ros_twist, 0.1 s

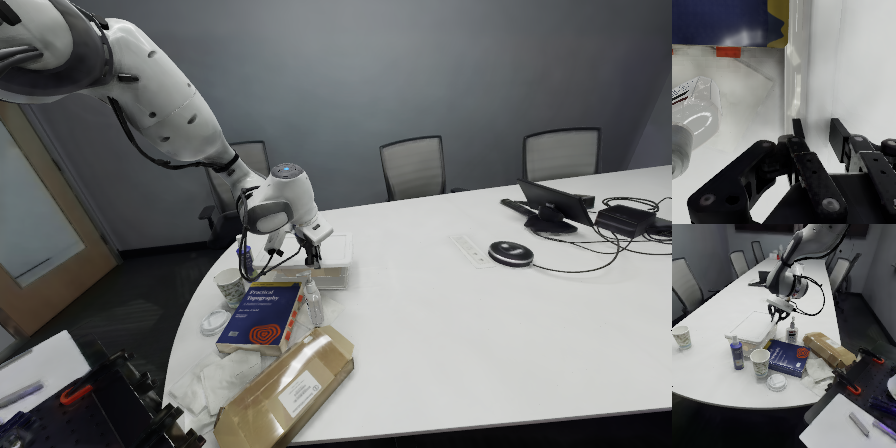R 682 -38 128, 27 13 -95, 84 44 30, 29. Camera 203 -475 587, 72 52 -46, 54 -84 -10

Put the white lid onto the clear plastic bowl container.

twist: {linear: {x: -0.001, y: -0.001, z: 0.004}, angular: {x: 0.00, y: 0.00, z: 0.00}}
gripper: {position: 0.005}
